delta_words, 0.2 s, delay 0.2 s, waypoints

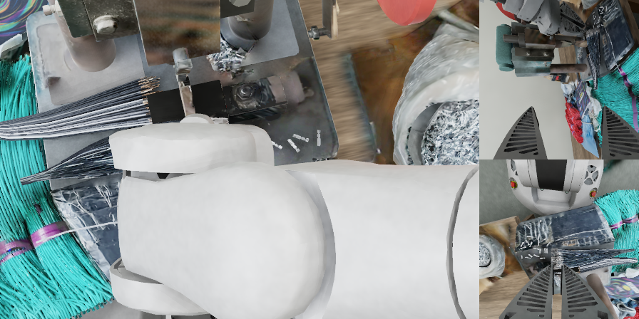R -21 701 226, 1 92 39, -100 0 1, 14. L -260 577 94, 9 35 93, -4 94 -34, 119. Camera 803, 1 95 30, 100 -1 0

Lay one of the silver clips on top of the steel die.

R left 10 up 10 away 35 tipaway 8 ccw 11 tipleft 1 close 1
